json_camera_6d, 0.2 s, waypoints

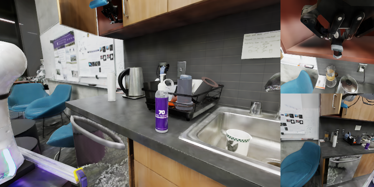R -185 -532 995, 34 59 73, 87 10 -48, 33. Camera 240, -3 -98 -19
{"arm": {"position": [-0.185, -0.532, 0.995], "rotation": [0.356, -0.801, 0.481, 0.872, 0.099, -0.479], "gripper": 0.033}}

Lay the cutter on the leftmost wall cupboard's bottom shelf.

{"arm": {"position": [-0.163, -0.537, 1.030], "rotation": [0.347, -0.800, 0.489, 0.865, 0.071, -0.497], "gripper": 0.000}}
